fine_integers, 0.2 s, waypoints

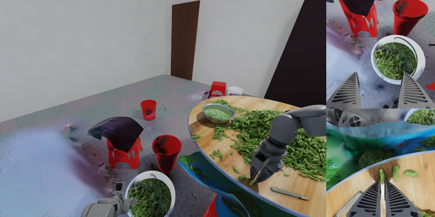R 414 -408 19, 1 0 -100, 88 47 0, 10. L 435 249 -223, 50 4 -87, 0 -100 -4, 118. Base. Camera 44 25 624, 87 0 -50, 0 -100 -1
41432,-40813,1878,16192,26849,23,1029,43504,24891,-22268,-29947,166,-8015,11835,0,0,0

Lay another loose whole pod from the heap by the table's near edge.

41470,-40786,1889,16192,26849,23,1161,43486,24891,-22293,-29951,166,-8001,11841,-7,2,5
